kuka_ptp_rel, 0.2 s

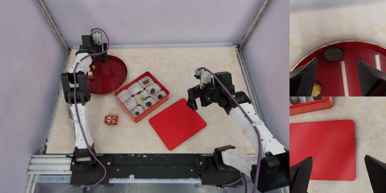R joints 13 62 51 -37 -19 -10, 266 -197 167, 53 46 -71, 54 -83 -14, 88. L joints 3 142 122 -20 10 7, 644 325 61, 75 -12 -65, -14 -99 2, 67. Camera -158 16 959, 49 3 -87, 1 -100 -3

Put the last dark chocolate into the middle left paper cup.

R: GRIP(89.0)
L: PTP_REL {A1 -0.13, A2 0.29, A3 -0.92, A4 1.04, A5 -0.50, A6 -0.21}
L: GRIP(67.5)
